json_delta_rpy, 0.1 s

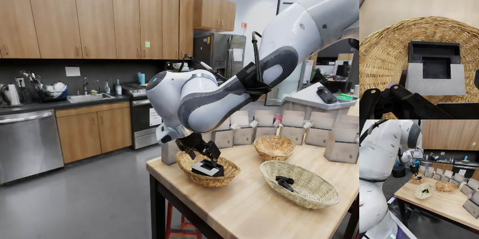R 566 148 78, 6 -54 -84, -93 -34 15, 88. Camera 77 516 423, 84 -45 -31, -47 -88 1

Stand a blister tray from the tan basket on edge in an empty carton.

{"arm": {"position": {"x": 1.9, "y": 3.8, "z": -3.4}}}
